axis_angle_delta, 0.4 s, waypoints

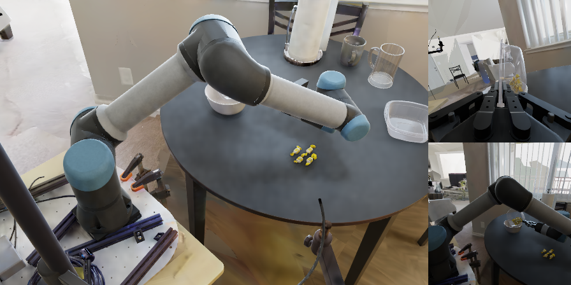R 621 -8 134, -14 99 0, 95 13 -28, 6. Camera -208 -646 916, 49 50 -71, 71 -70 0

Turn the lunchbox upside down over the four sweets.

position: -1.4 -0.1 0.1; rotation: 0.14 -0.99 0.00 26.7; gripper: 0.0
